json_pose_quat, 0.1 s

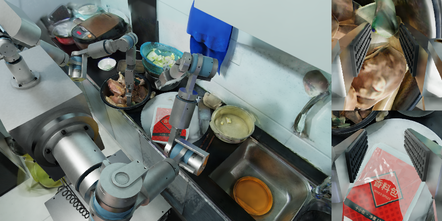R 469 -12 269, 24 54 -81, 95 -32 7, 40. L 388 187 46, -25 -10 -96, -68 -69 25, 31. Camera -21 -562 979, 43 47 -77, 74 -67 1
{"right": {"position": [0.469, -0.012, 0.269], "rotation": [0.153, -0.766, -0.563, -0.269], "gripper": 0.040}, "left": {"position": [0.388, 0.187, 0.046], "rotation": [0.095, 0.914, -0.384, -0.095], "gripper": 0.031}}

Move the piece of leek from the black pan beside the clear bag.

{"right": {"gripper": 0.042}, "left": {"rotation": [0.095, 0.913, -0.385, -0.095], "gripper": 0.021}}
